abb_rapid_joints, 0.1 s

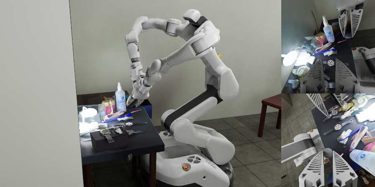R joints 54 -73 -119 -135 92 -63 3, 306 -149 145, -7 30 -95, 84 -49 -22, 36. L joints -56 59 136 -128 -52 17 -10, 422 1 153, 18 -61 -77, -98 -1 -22, 52. Camera 973 1691 877, -32 -88 -34, -94 34 0
T_ROB_R: MoveAbsJ [54.1,-73.4,-118.8,-134.6,92.1,-63.4,3.0], vmax, fine, tool0;
T_ROB_R: g_MoveTo 36.4;
T_ROB_L: MoveAbsJ [-56.3,58.6,136.2,-128.0,-51.6,17.5,-10.5], vmax, fine, tool0;
T_ROB_L: g_MoveTo 52.2;

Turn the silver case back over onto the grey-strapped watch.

T_ROB_R: MoveAbsJ [55.5,-79.9,-118.1,-134.7,85.8,-62.0,14.5], vmax, fine, tool0;
T_ROB_R: g_MoveTo 33.2;
T_ROB_L: MoveAbsJ [-55.3,65.6,137.3,-128.2,-44.6,10.6,-13.8], vmax, fine, tool0;
T_ROB_L: g_MoveTo 54.2;
